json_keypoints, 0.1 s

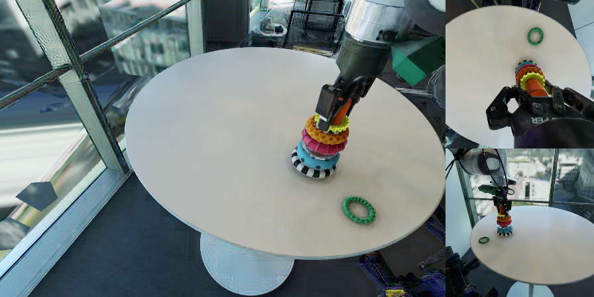R 505 117 142, 0 1 -100, -15 99 1, 64. Camera 277 501 449, 61 -33 -72, -47 -88 1
{"arm": {"points": [505.5, 116.2, 262.5, 511.6, 75.6, 142.2, 498.9, 158.3, 142.7]}}

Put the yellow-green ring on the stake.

{"arm": {"points": [507.8, 116.8, 263.6, 512.7, 84.2, 143.5, 502.7, 150.4, 143.8]}}
